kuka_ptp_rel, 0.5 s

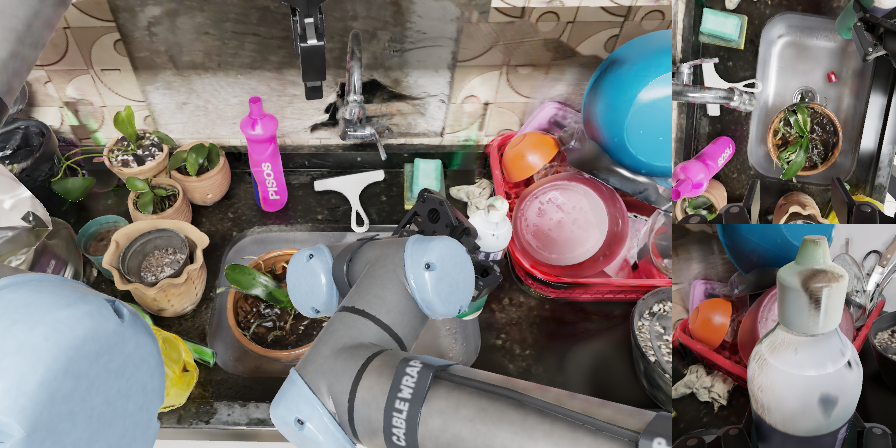R joints -31 -88 -123 -98 37 135, 450 -227 333, 49 -74 -47, -83 -55 0, 60. L joints -106 -109 -54 -107 90 65, 555 12 551, 1 0 -100, -99 -15 -1, 56. Camera -2 -45 948, 63 4 -78, 3 -100 -3

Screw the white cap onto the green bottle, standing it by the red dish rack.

R: PTP_REL {A1 -7.93, A2 -2.80, A3 -2.54, A4 -2.16, A5 6.13, A6 10.04}
R: GRIP(19.8)
L: GRIP(56.3)
